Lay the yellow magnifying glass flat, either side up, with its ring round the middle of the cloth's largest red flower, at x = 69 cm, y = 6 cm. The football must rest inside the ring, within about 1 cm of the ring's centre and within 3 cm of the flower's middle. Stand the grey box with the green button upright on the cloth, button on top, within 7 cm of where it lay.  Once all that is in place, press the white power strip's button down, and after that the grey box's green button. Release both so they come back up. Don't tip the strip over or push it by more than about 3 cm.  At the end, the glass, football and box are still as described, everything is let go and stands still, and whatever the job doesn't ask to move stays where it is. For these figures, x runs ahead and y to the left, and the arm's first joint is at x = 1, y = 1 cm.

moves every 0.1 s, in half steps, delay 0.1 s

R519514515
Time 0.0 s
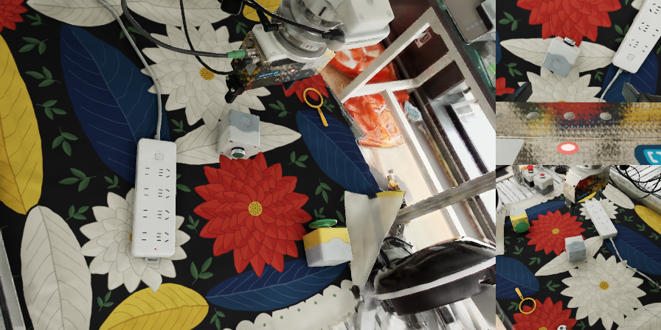C556 R561633354502600503589496545111

R541528531
R571548556498500501492
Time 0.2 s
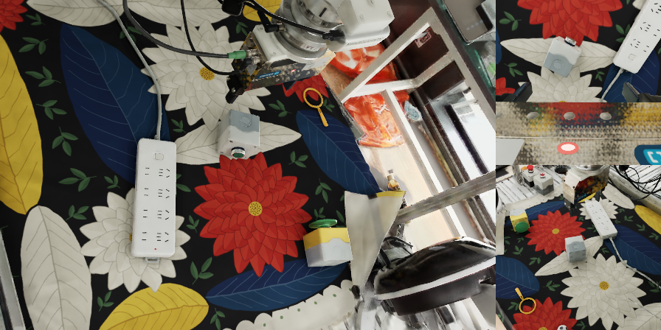C556 R563635355502600503589496545111

R588556567498500501492
R601566579498500501490
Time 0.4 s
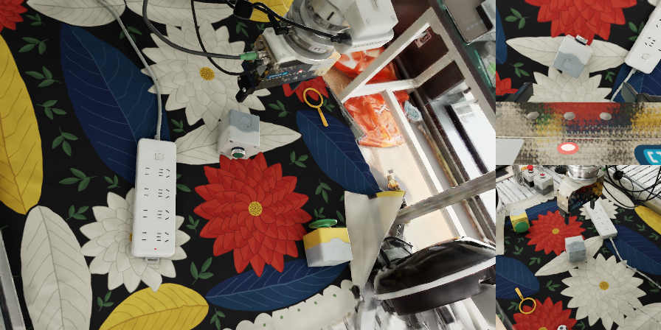C556 R570639360502600503589497545106

R601568579498500501494
R602568580496500502491
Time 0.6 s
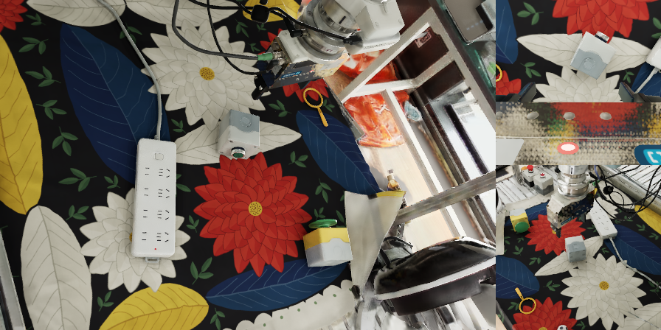C556 R579646367502600503589497545100

R601568579496500502494
R602568580498500501491
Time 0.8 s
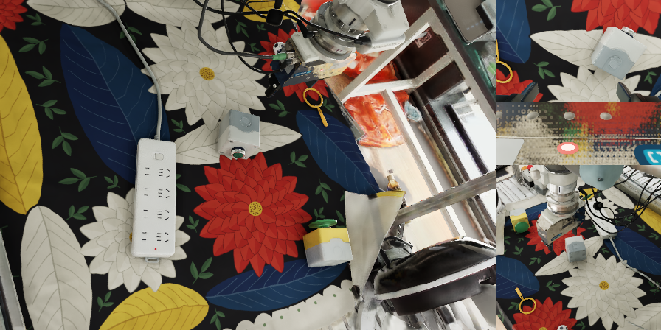C556 R588652375501600501589498545095

R601570579500500500494
R602570580499498503491
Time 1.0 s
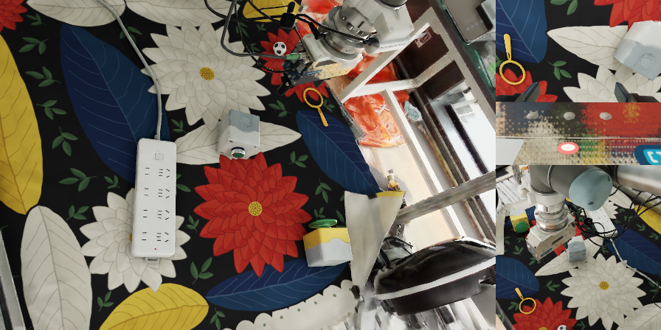C556 R598658382501600501589499545089

R601572579499498503494
R587580568499500503493
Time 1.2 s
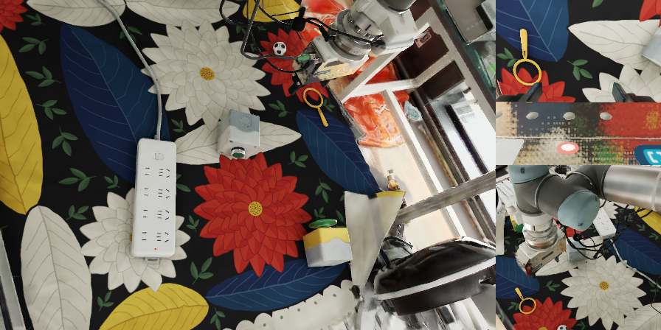C556 R607664389500600501589499545084

R571590556
R541584533
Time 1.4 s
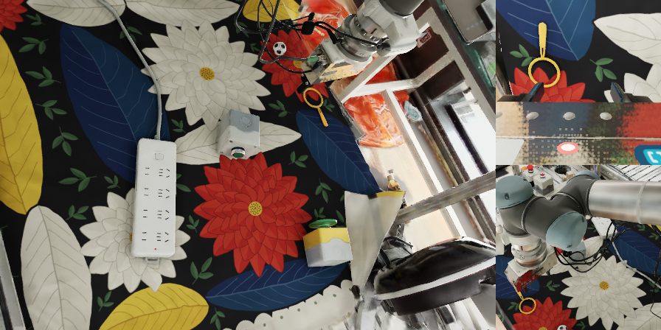C556 R615671395500600500589500545080

R523572518
R505538504
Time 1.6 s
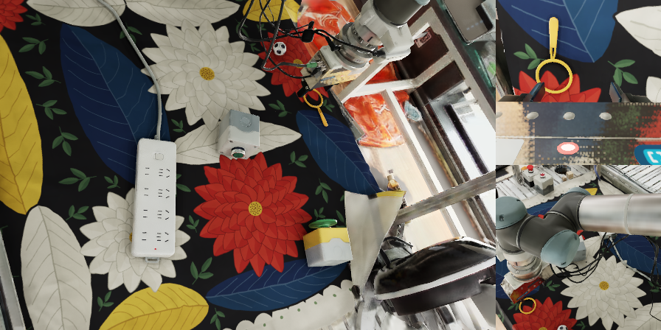C556 R618679398500600500589500545079

R502518504
hold
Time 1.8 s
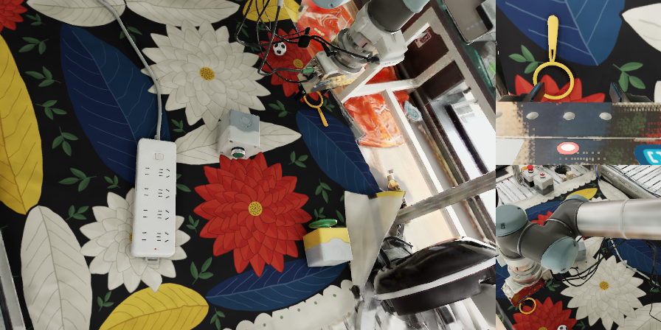C556 R619683398500600501589500545079

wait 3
R522506511
R545512522
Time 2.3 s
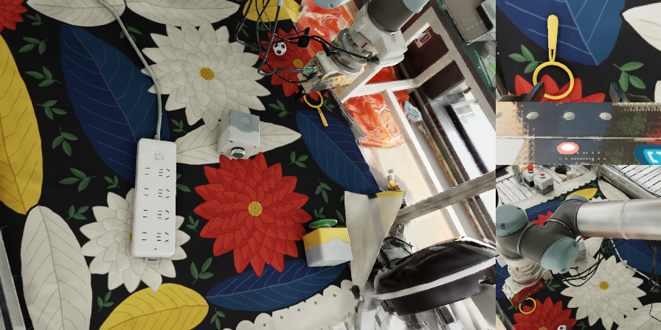C556 R619683399500600501589500545079

R550526524499500498492
R540534516499500498492
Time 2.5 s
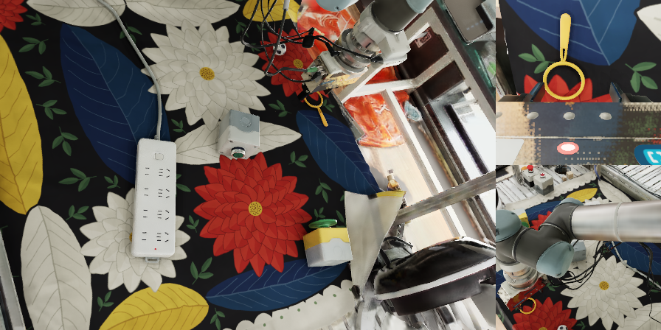C556 R623684401500600500589500545077

R518528509
R507516505
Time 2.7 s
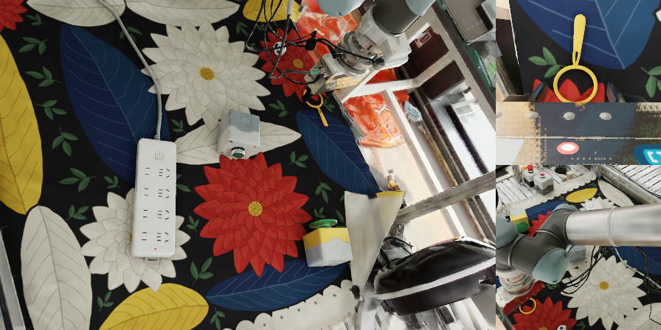C556 R626687402500600500589500545072

R500504500
R500506500
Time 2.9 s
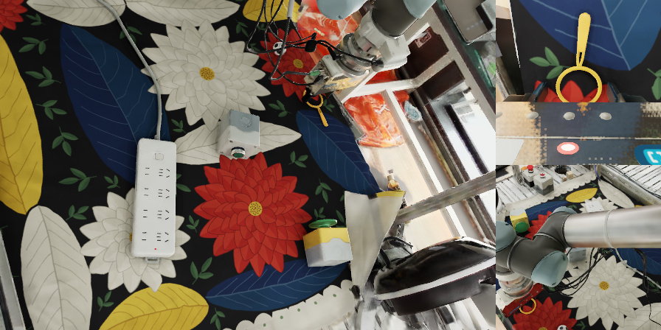C556 R627688402500600500589500545072

R500504500
R500504500
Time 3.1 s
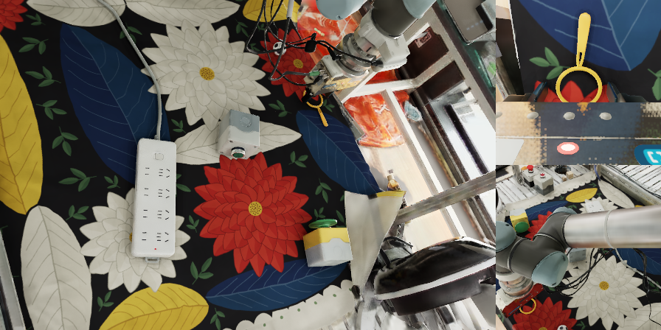C556 R627689402500600500589500545072

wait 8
R500502500501500502494
R500500500501500502494
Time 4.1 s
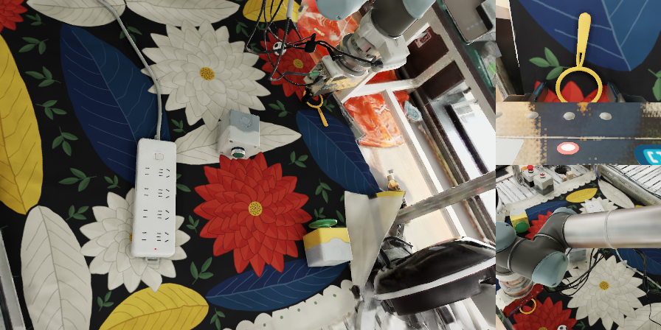C556 R627689402500600500589500545071

R498494501501500502476
R502494499500500500479
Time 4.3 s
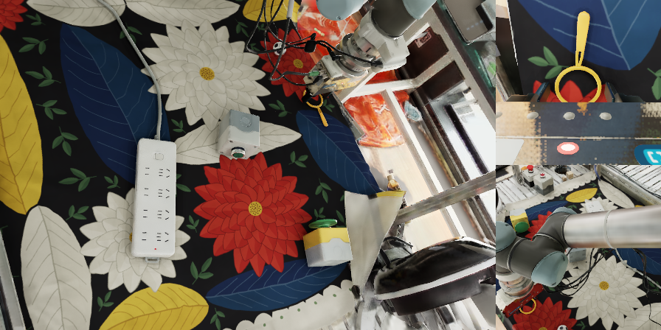C556 R627689403500600500589500545062

R495468491500500500488
R493442481499500498488
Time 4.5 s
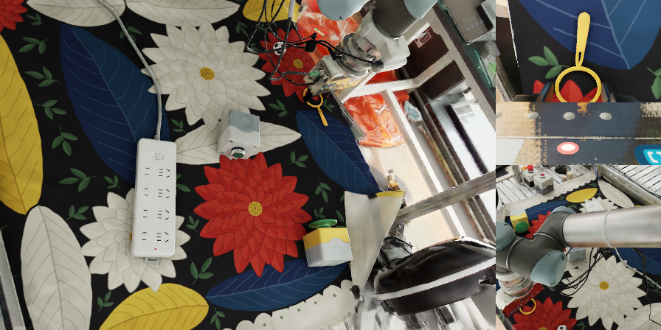C556 R627688403499600501589500545058

R468442433499500498488
R445464393
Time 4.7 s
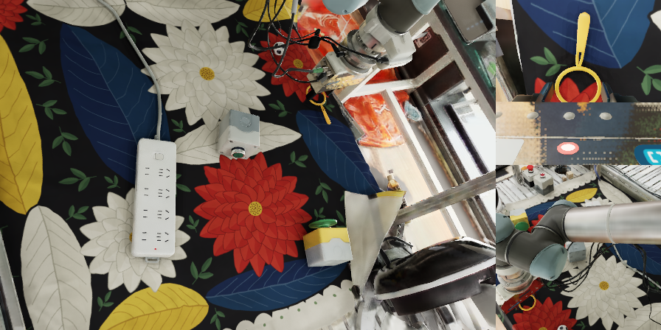C556 R625683400500600500589500545058

R429486361
R430494363
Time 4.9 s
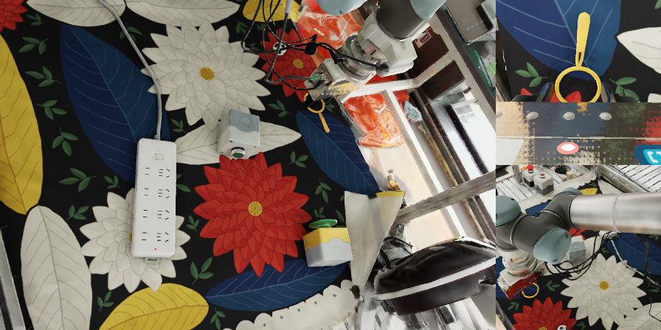C556 R620680390500600500589500545058

R429500361500502500490
R429500361
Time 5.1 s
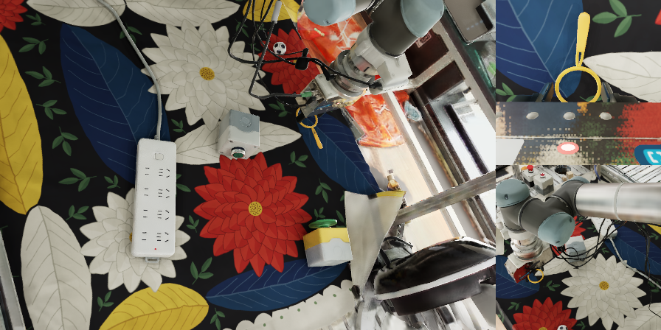C556 R614680377500600500589500545058

R429500361
R429500361500502500490
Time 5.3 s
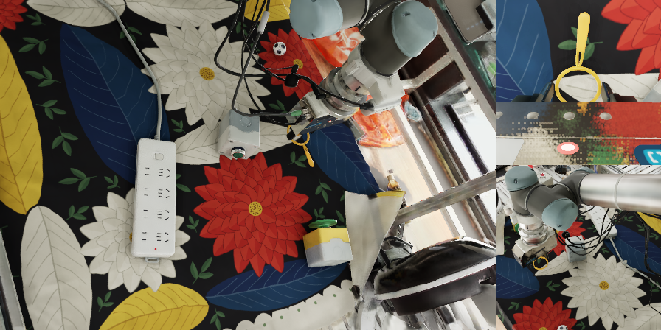C556 R607680364500600500590500544058

R429500361
R429500361
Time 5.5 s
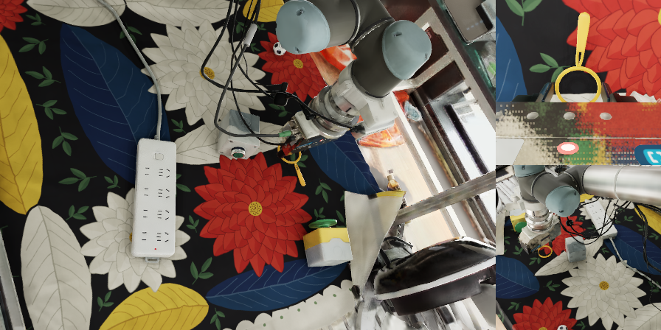C556 R601680352500600500590500544058

R428500364
R429500366500502500490
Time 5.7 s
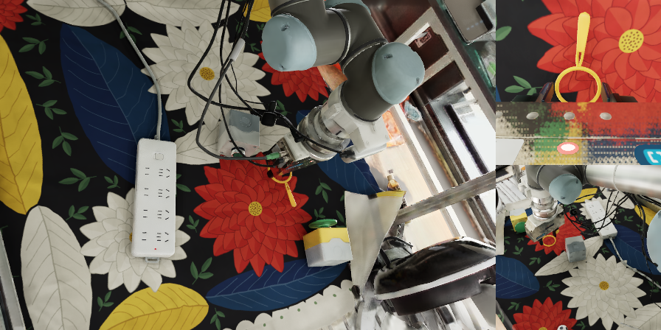C556 R594680339500600500590500543058

R448516403
R467530436
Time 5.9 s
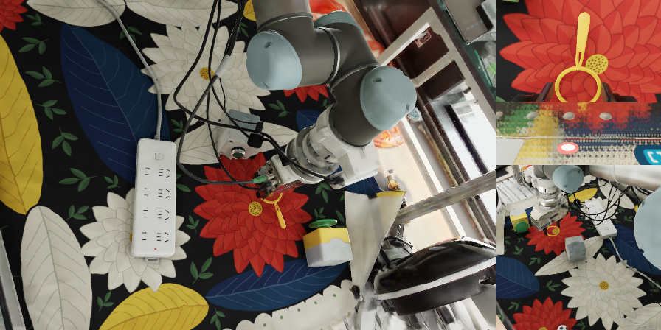C556 R588680328500600500590500543058

R487526475
R494510488
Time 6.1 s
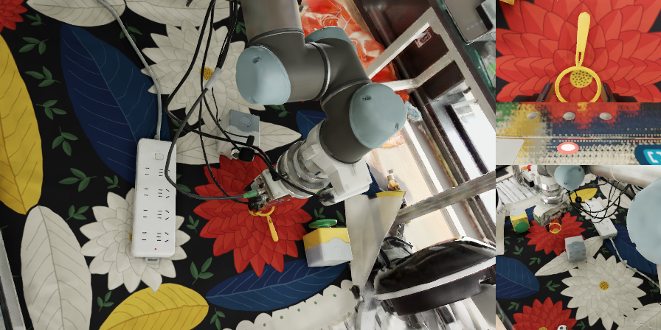C556 R586683323500600500590500543058

hold
hold
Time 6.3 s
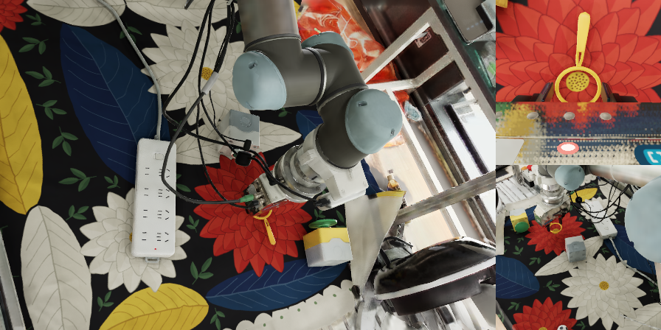C556 R585684322500600500590500543058

R499516498
R501532497
R500530500
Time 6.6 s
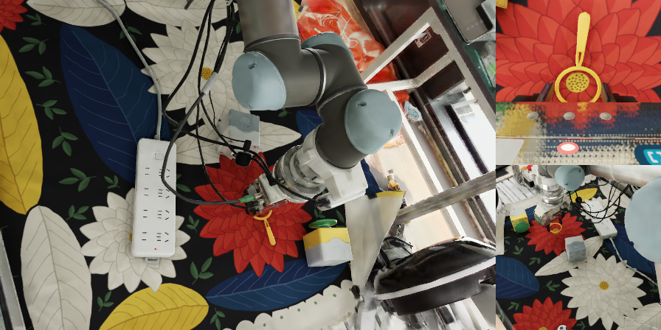C556 R585685322500600500590500543058

R500516500
R498504501500500500518
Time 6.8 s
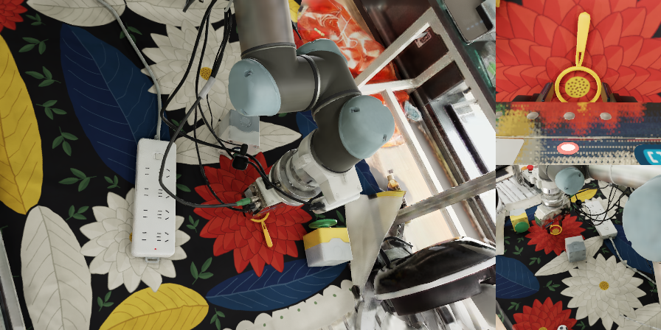C556 R585687322500600500590500543058

R500500500500500500518
R500500500500500500513
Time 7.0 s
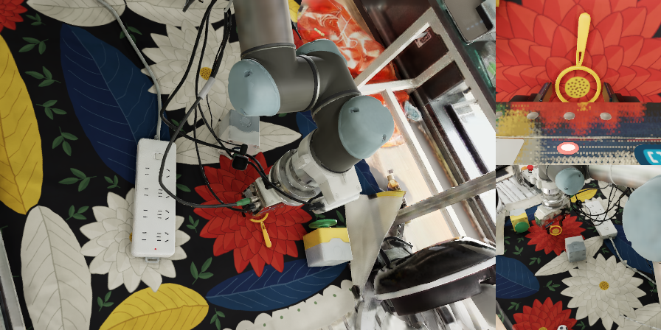C556 R585688322500600500590500543068

hold
hold
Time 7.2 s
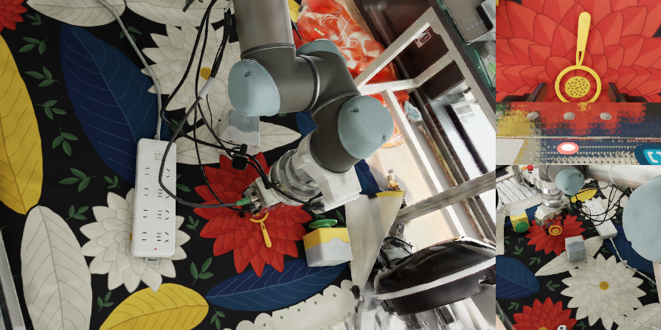C556 R585688322500600500590500543074

hold
R501470502
R500442504
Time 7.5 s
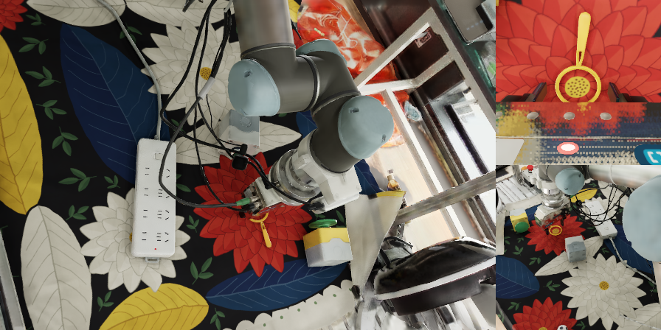C556 R585687322500600500590500543074

R504402529
R509384554
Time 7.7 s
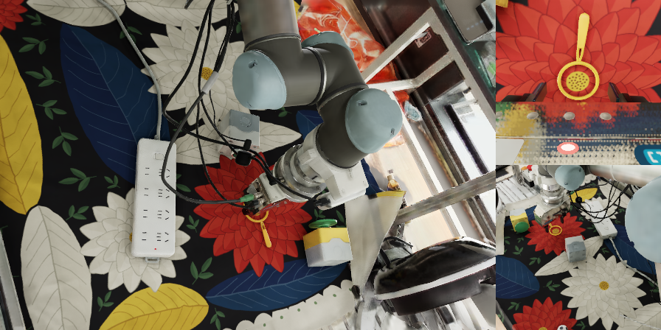C556 R585679323500600500590500543074

R518402596
R522434621
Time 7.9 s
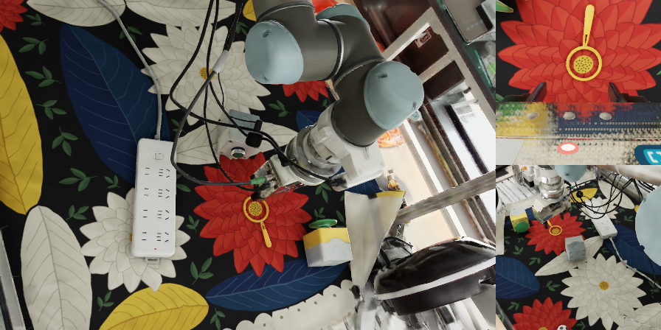C556 R587668330500600500590500543074

R522474644500500500495
R523486646500500500495
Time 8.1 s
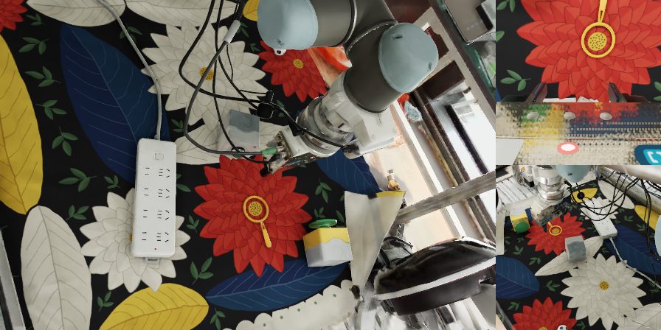C556 R588666340500600500590500543074

R522498648500500500495
R525498649
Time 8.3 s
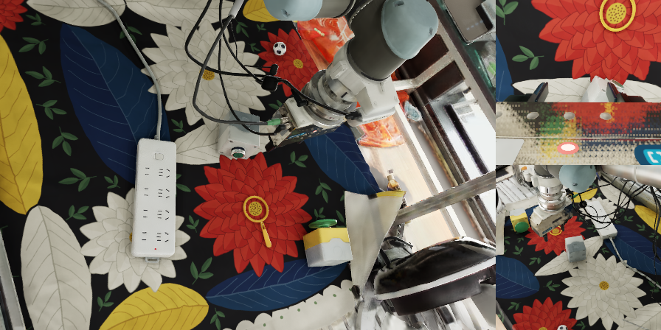C556 R590665354500600500590500543070

R525500649
R525500649
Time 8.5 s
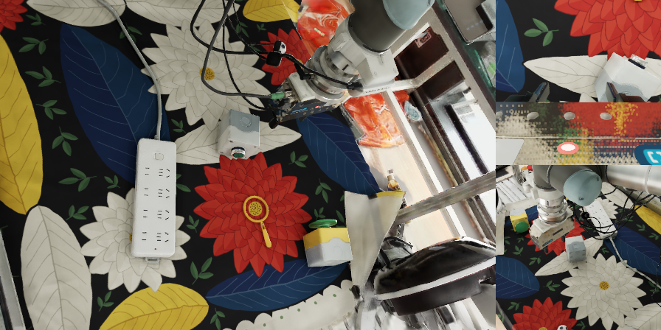C556 R592665367500600500590500543069

R522500648500502500495
R522498648500502500495
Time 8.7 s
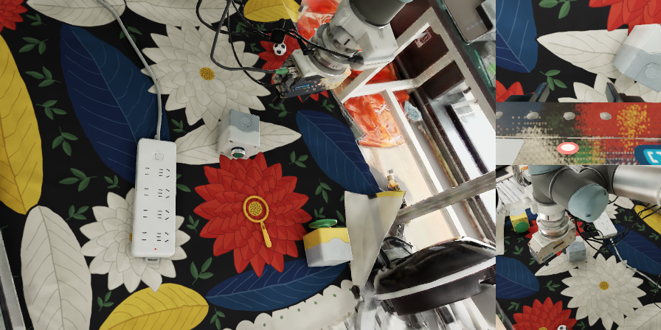C556 R595665381500600500591500543068

R524498647500500500495
R524500647
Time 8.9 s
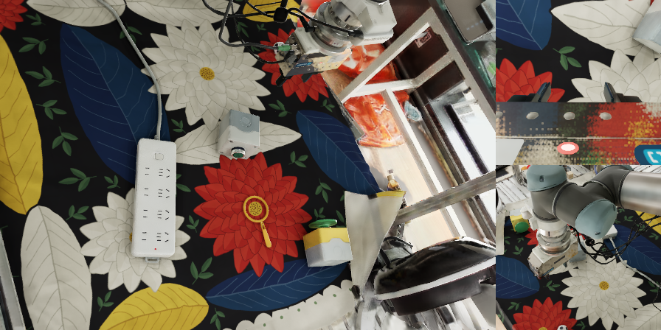C556 R597665394500600500591500542064

R522502648
R520504649
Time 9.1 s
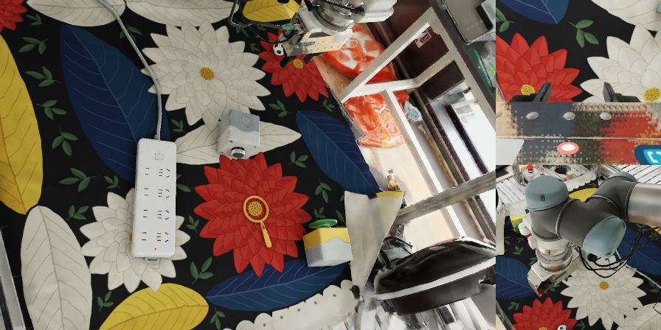C556 R600665411500600500591500542062

R518530628
R514556607
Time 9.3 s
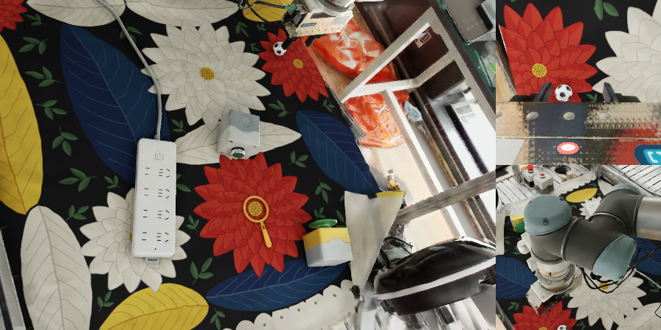C556 R601666421500600500591500542062

R509570561
R503568532
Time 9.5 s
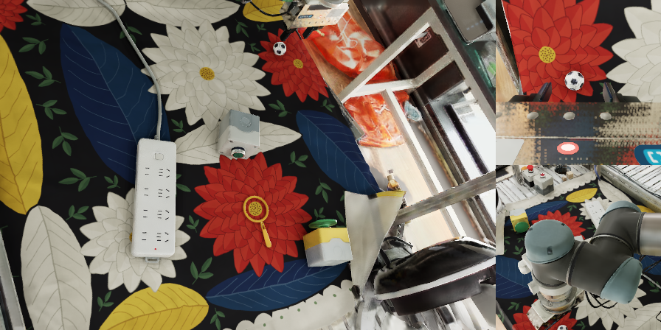C556 R603673431501600500591500542062

R501542506
R500520504
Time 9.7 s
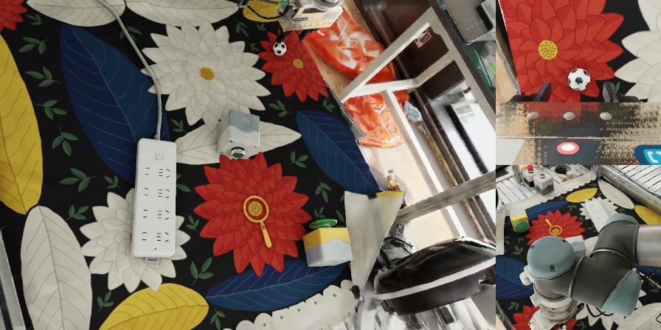C556 R603677431501600500591500542062

hold
hold
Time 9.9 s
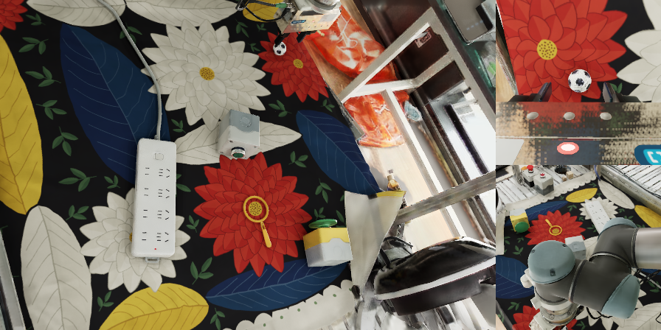C556 R603678432500600500591500542062

hold
R498518501501500502493
R498536501500500500493
R498546501500500500487
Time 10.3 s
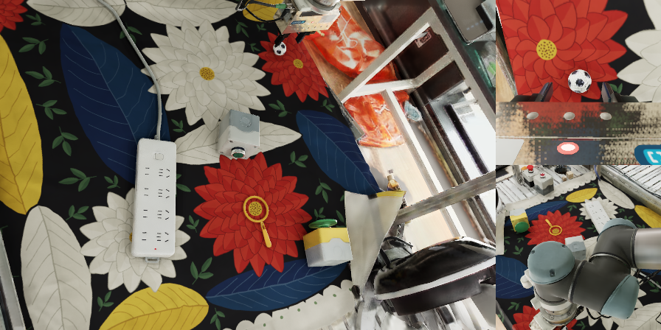C556 R603680432500600500591500542058

R498544501500500500490
R500528500501500502494
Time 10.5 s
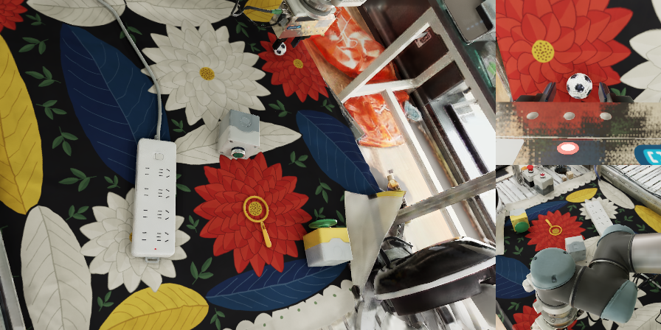C556 R603684432500600500591500542050

R498516501
R500502500500500500472
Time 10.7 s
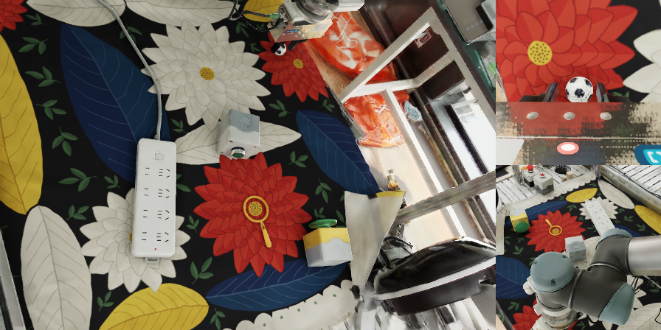C556 R603686432500600500591500542047

R500500500500500500472
R500500500500500500484
